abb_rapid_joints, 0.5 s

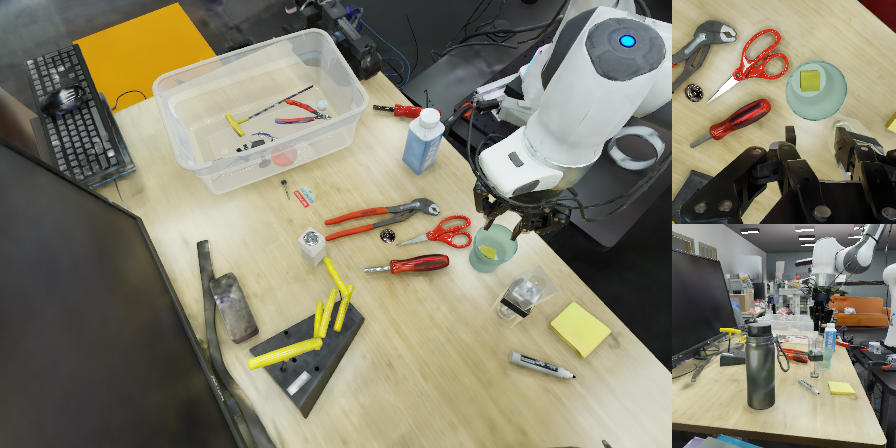R joints 16 -4 3 -150 1 150 -7, 418 145 167, 2 1 -100, -41 91 0, 39. Camera 824 214 786, -30 -36 -88, -75 66 -2
MoveAbsJ [16.4,-3.9,2.7,-149.9,0.9,149.8,-6.9], vmax, fine, tool0;
g_MoveTo 39.1;

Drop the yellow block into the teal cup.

MoveAbsJ [16.6,-3.4,2.7,-149.6,1.2,149.9,-7.0], vmax, fine, tool0;
g_MoveTo 39.3;
